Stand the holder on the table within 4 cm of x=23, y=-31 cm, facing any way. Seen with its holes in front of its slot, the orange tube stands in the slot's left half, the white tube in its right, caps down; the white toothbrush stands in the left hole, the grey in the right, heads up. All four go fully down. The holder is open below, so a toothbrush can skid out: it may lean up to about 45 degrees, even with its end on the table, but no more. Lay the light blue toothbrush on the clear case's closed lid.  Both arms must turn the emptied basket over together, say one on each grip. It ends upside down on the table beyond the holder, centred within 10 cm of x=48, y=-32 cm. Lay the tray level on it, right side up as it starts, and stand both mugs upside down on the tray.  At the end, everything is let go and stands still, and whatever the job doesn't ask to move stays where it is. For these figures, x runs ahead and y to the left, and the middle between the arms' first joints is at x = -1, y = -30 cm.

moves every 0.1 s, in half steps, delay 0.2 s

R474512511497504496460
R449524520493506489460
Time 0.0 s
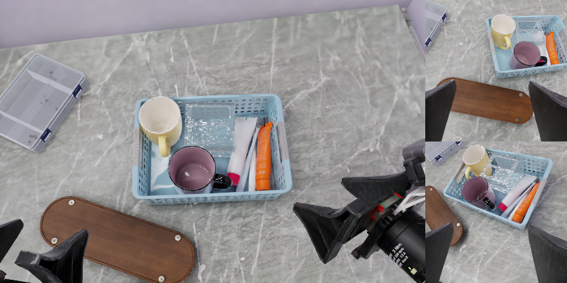C567 R537619284446533578584530546089 L450612271520531593597484485088

R429534534492510485460
R442514531497510492477
R445486540504516498482
R442464543509520505493
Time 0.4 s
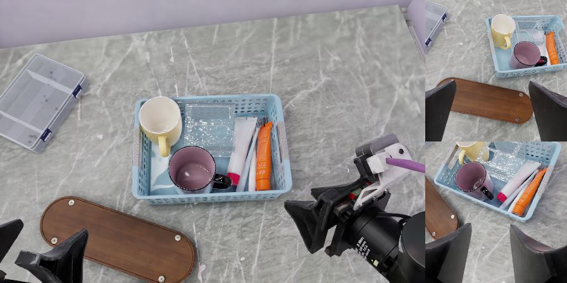C567 R530630285450546573586524544040 L450612271520531593597484485088

R422460549509518505500
R434464542507516507500
R439478541506516503500
R437478541506518503500
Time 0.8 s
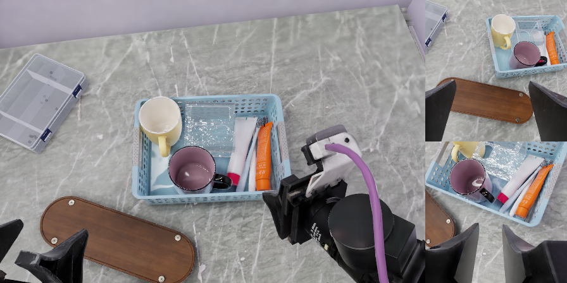C567 R521635290456552573590518540028 L450612271520531593597484485088

R418476544504518500500
R433478536504514502500
R437486535502516500500
R439488535502516498500
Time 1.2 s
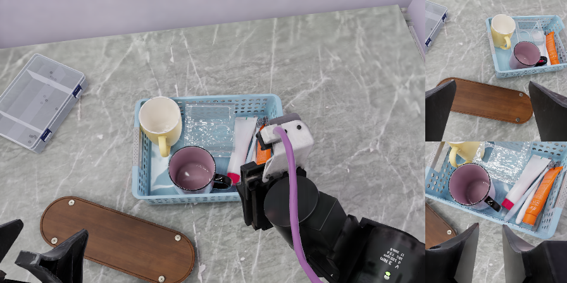C567 R512638294463557574592514535028 L450612271520531593597484485088

R421492541501516494500
R438498529501514494500
R447506526499514492500
R447506526497516490500
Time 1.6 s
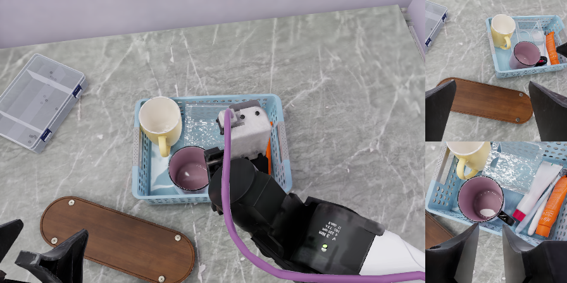C567 R501641299468560574594512531028 L450612271520531593597484485088

R433500534497516490500
R445502526499514492500
R460508515497512490500
R472502513499512490500
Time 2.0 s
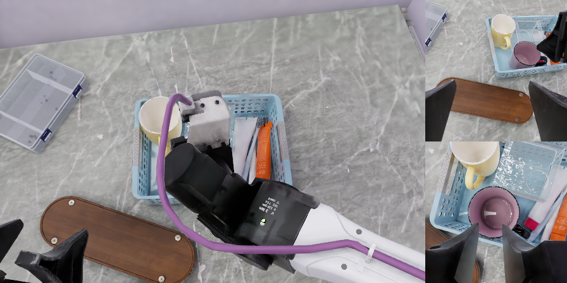C567 R492645304474564573596508527028 L450612271520531593597484485088

R466492518501512492500
R468494514503510492500
R477498509501510492500
R483496506503508492500
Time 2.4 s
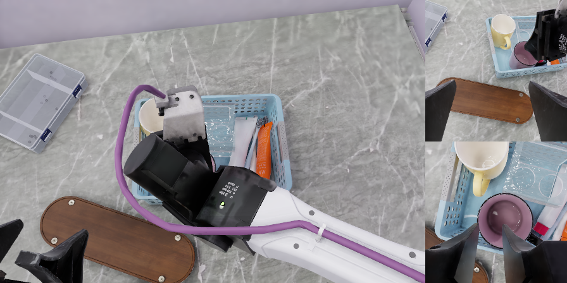C567 R486648307480567571597504524028 L450612271520531593597484485088

R485490506503508494500
R485488506505508495500
R483488506504508497500
R483490506504508497500
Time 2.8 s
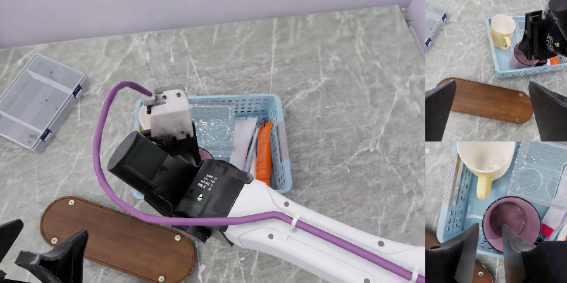C567 R483650308483569570598502522028 L450612271520531593597484485088

R487490505504506497500
R494488503504506497500
R496484502506506499500
R498480502506506499500
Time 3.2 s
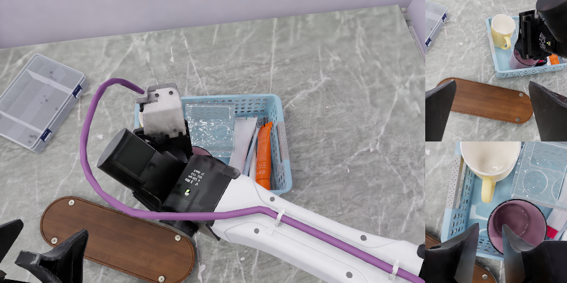C567 R481651308485570569598501521028 L450612271520531593597484485088

R496480502508504499500
R496480503508504499500
R496482503508504501500
R498490502
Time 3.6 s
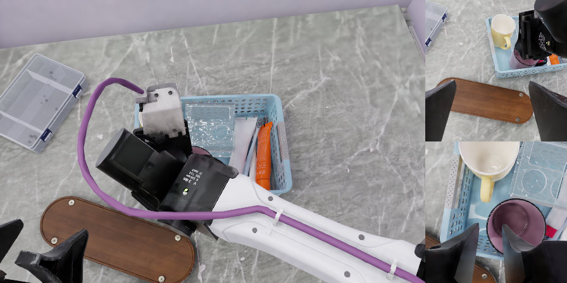C567 R481651308486570570598500520028 L450612271520531593597484485088

hold
hold
hold
hold
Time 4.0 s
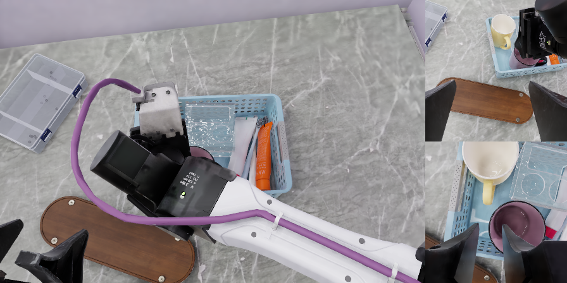C567 R481649309487568572598500519028 L450612271520531593597484485088

hold
R498528496498490500500
R499552494498480500500
R499554494498480500500
R497552494498482502500
R486524502503486510500
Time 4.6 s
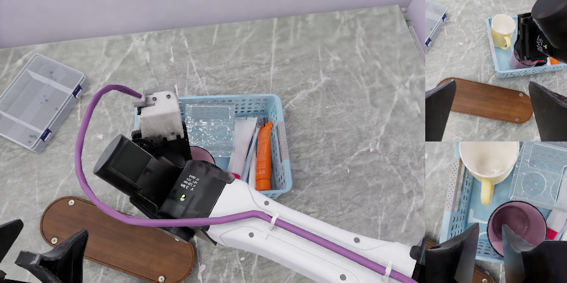C567 R482654308487569571598497520028 L450612271520531593597484485088

R483522504503488512500
R490518501501490508500
R490514501501490508500
R490512503499492508500
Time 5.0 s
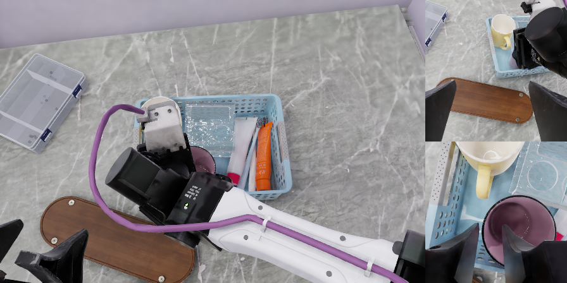C567 R482661307485569571597496524028 L450612271520531593597484485088

R494520499499492506500
R496522500497492506500
R498526498498494504500
R498528498498494504500
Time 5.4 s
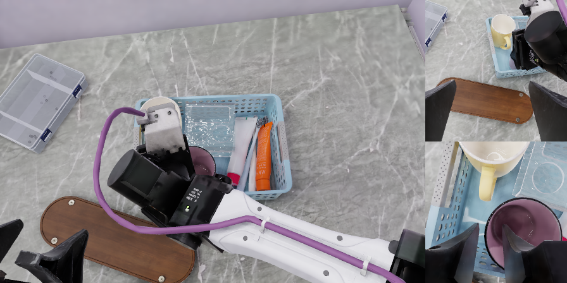C567 R481663308483568572597498525028 L450612271520531593597484485088

R496528500498494504500
R498526500496494502500
R498524498496494502500
R500520498496494502500
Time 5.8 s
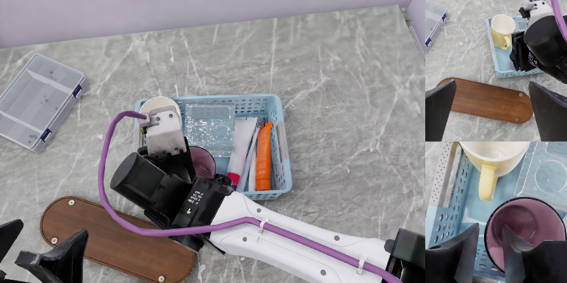C567 R481664308482567572597499525028 L450612271520531593597484485088

R500518498496494502500
R500518498496494502500
R500518496496494502500
R502516498496494500500
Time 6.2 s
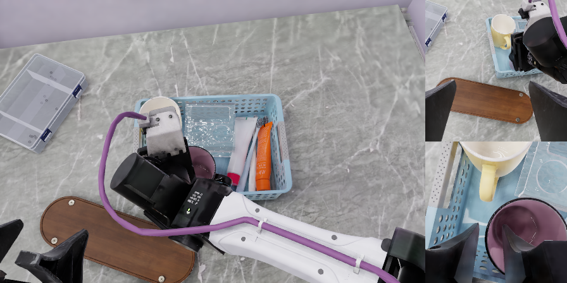C567 R480665308482567572597499526028 L450612271520531593597484485088

R500508498
hold
hold
hold
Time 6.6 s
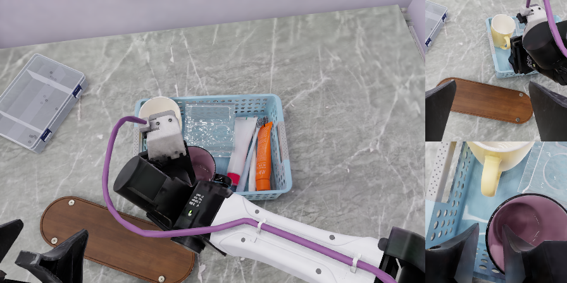C567 R480667307480568570596499529028 L450612271520531593597484485088

hold
hold
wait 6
R502498502500502500472
R502498500500502500472
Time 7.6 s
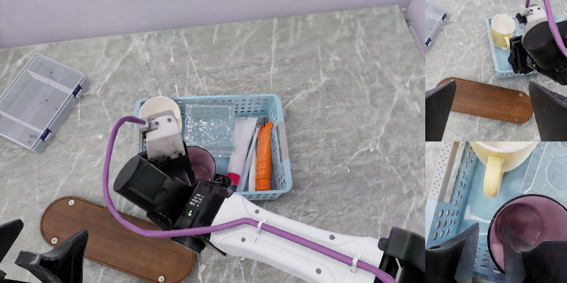C567 R480667307479568570596500529028 L450612271520531593597484485088

R500498500500500500482
R500500498498500500493
R500500498498500500493
R500500498498500500493
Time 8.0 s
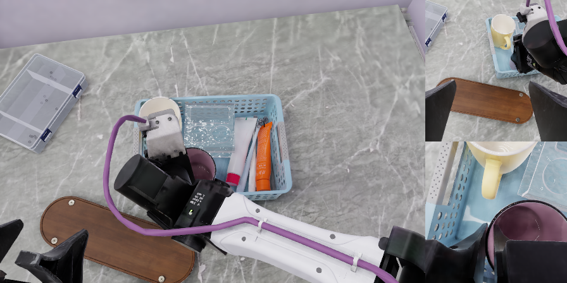C567 R480667307479568570596499529008 L450612271520531593597484485088

R500470496
R500440496
R500424498
R496396500 L510512497497510508476
R492372503505500507493 L521526496494520515476
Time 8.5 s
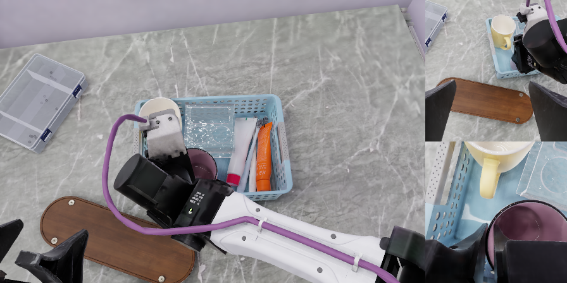C567 R481667307481570569596498529008 L450612271520531593597484485088

R489366505507500509493 L527532495492526519482
R491354507509500511493 L535544494489534523500
R495344505510500513493 L539550493487538527500
R497354506510500513493 L535544492489536523500
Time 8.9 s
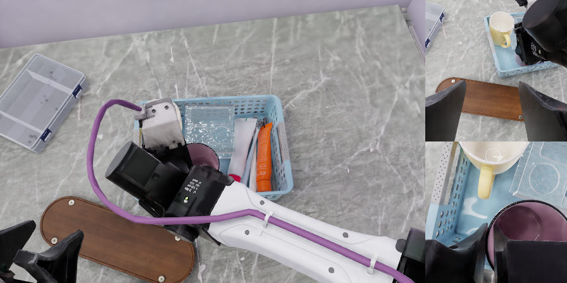C567 R482659307484573567596495528008 L452614271523533591597488479065

R511356507510502513493 L540548489489540527500
R525358509510504513493 L544550487488544529500
R547368512510510513493 L548556486486550533500
R564374518512514514493 L550560486486552535500
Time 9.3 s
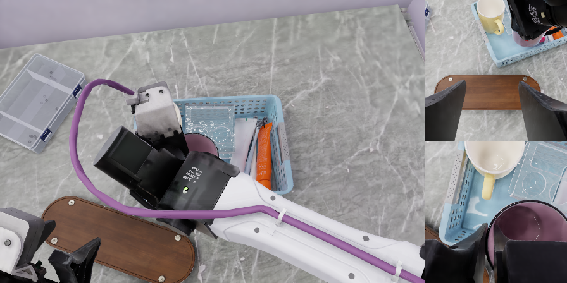C567 R482649307484573566596495529008 L456620270533542585594497465065

R584390524514522514493 L544558485486548531500
R595408528514528514492 L542548485489546527500
R596430524513530510493 L536538484491540523500
R600450522513534506493 L532534486493538521500
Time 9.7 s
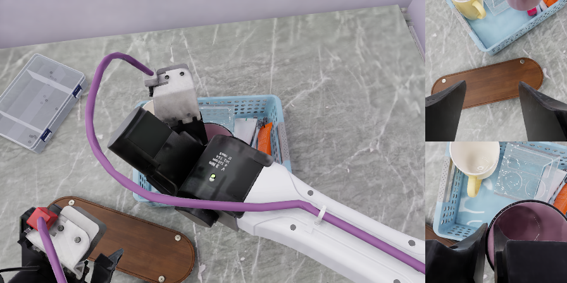C567 R490639308486573567597497523008 L463629270542554573584507446065

R602458526514536504492 L532528486493538521500
R606460527516538504493 L532528488494536519500
R582452524518530504493 L526518489496528516500
R583448526520532504493 L526512489496528514500
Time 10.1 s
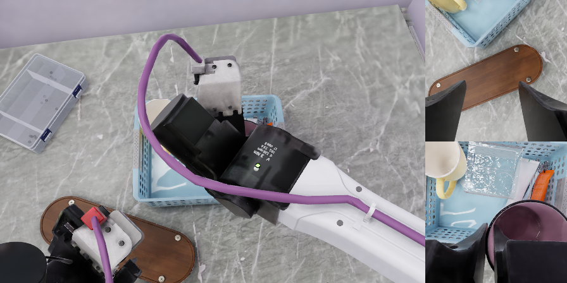C567 R504638310495574567599498510008 L467636268546564562573513432065

R585448526520532504492 L527508491498530514500
R601456528518536502493 L531514492494534515500
R584456524518530502492 L527506495497528512500
R592458525518530500493 L529502495497528510500
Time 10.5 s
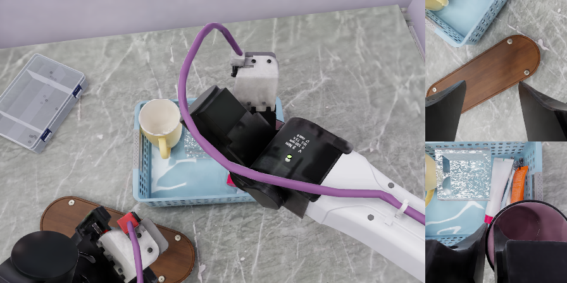C567 R515638312503574567600498497008 L470641267547571553563516424065

R592460523518530500492 L529500493499530510500
R602464524516532500493 L535506492496534514500
R580460524518526500492 L529502493497528510500
R585464526518526498492 L529504493497528510500
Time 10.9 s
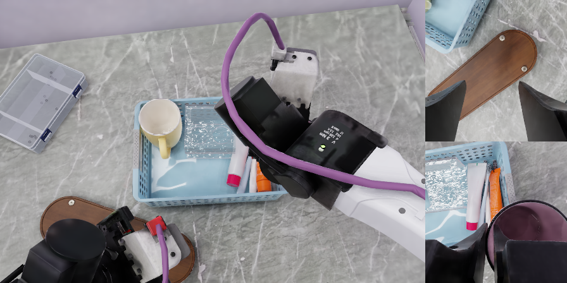C567 R527639314512574566599498484008 L473645267547576545552517416065

R586472522518524498493 L527504493497528512500
R598478522516526498493 L533508492494534513500
R576470525518522500493 L529506493495528509500
R575468531520520500492 L527508493495528511500
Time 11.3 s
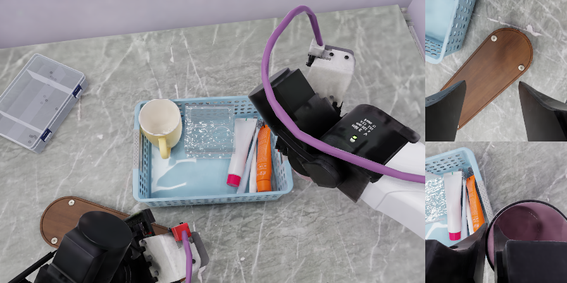C567 R539640315521574564596497473008 L477649266545581537540518410065

R571474531522516501493 L527508491495528511500
R583486530520514498493 L533510492492534513500
R569480528518510498493 L525506493495526509500
R569480532520508498492 L523508491493526511500
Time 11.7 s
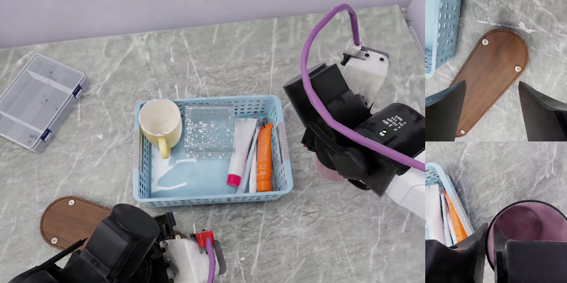C567 R551643317527574562593497463008 L480653265543586528528517405065

R562482534520504500492 L526508489493528511500
R569492532518502500492 L531512490492532515500
R553484531518500500493 L525510491493526511500
R556486535518500500492 L521512490492528513500
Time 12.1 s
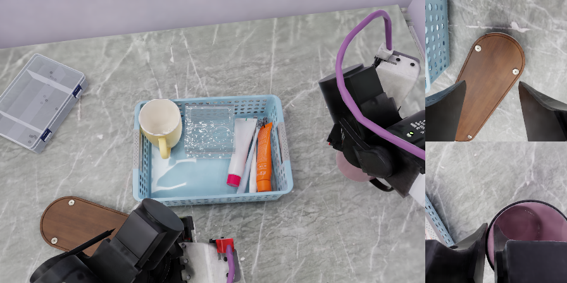C567 R563647318533573560590496456008 L483657265539590520515516402065

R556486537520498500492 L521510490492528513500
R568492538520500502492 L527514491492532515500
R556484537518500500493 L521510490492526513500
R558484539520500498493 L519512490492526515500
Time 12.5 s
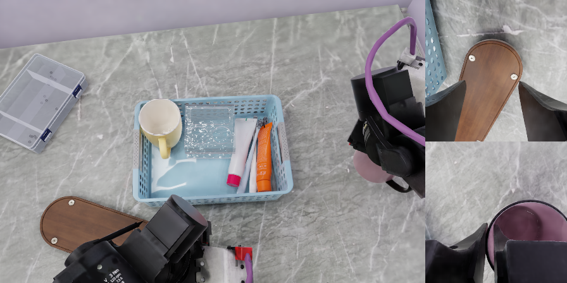C567 R573651319534574558588496453008 L487661264534593513502513401065

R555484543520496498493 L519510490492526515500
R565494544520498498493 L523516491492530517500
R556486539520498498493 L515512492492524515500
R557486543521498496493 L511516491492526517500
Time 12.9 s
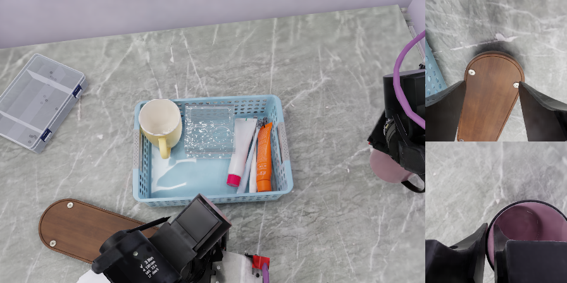C567 R584656320536574557587496450008 L491664263529596505490509401064

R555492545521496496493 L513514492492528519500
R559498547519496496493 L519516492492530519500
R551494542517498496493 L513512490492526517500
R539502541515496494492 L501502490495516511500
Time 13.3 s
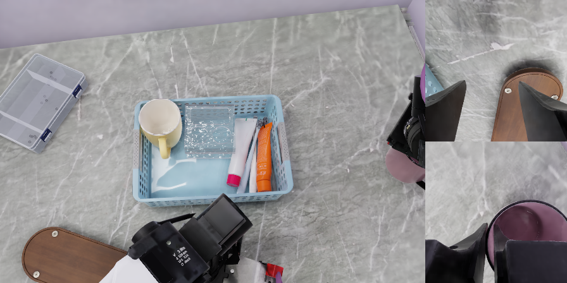C567 R593659322537574557585498448008 L494668263522598499478504403064

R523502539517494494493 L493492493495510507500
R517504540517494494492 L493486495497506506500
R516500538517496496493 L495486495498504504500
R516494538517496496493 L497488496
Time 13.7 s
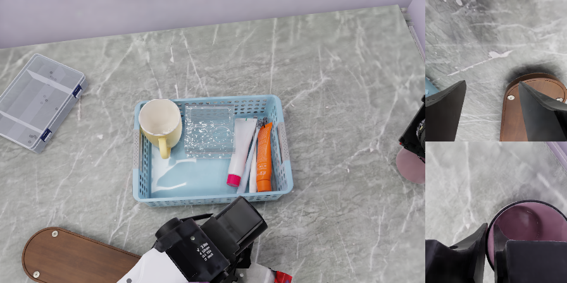C567 R600664323538574556585497447008 L496671263517598496471501404064

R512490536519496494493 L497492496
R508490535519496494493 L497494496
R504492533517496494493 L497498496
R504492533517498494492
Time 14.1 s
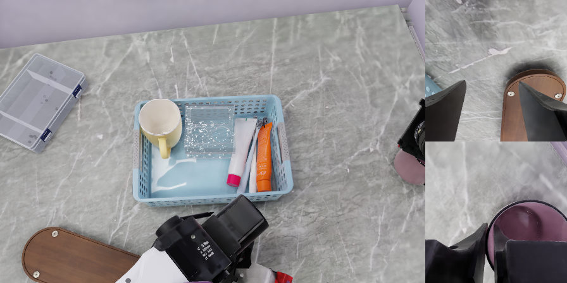C567 R601667323537574556585498447008 L495669262516599495469501405064

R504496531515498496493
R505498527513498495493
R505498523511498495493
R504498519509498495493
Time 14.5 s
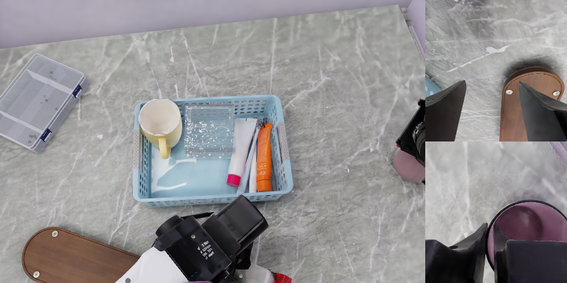C567 R601668325538572559585499447008 L495669262516599494469499405064

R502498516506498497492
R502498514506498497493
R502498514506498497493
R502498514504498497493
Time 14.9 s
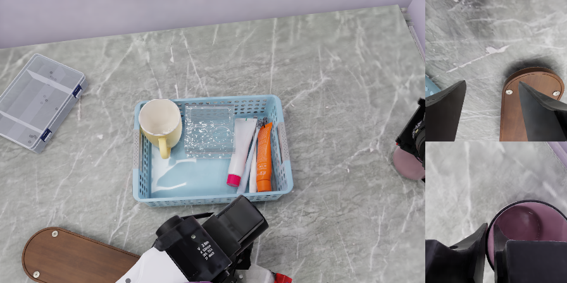C567 R601668326538570560585500447008 L495669262515599494469499405064

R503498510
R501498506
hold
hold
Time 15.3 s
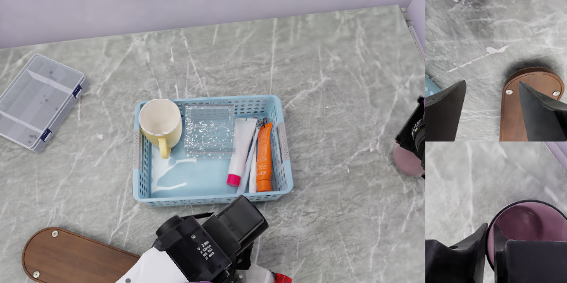C567 R601668327538569562585500448008 L495669262515599494469500405064

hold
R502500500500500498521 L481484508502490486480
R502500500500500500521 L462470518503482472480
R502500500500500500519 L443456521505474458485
